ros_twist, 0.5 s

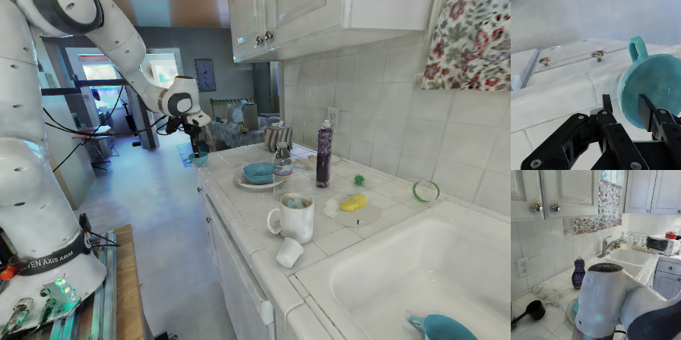R 469 387 76, 6 25 -97, 31 92 25, 33. Camera 217 -602 377, 46 80 -38, 85 -52 -7

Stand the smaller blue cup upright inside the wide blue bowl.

twist: {linear: {x: 0.002, y: 0.008, z: -0.035}, angular: {x: 0.00, y: -0.01, z: 0.00}}
gripper: {position: 0.032}
